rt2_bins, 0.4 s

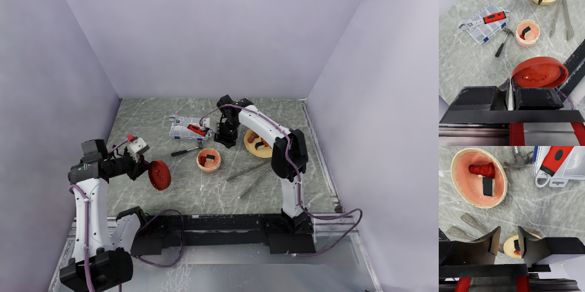R 353 -57 106, 2 31 -95, 100 -5 1, 42. L 197 260 189, 54 -61 -58, -74 -67 1, 4. Camera -122 8 857, 52 -3 -85, -2 -100 2

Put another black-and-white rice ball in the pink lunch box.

0 151 53 118 130 129 162 132 128 128 128 128 128 128 255
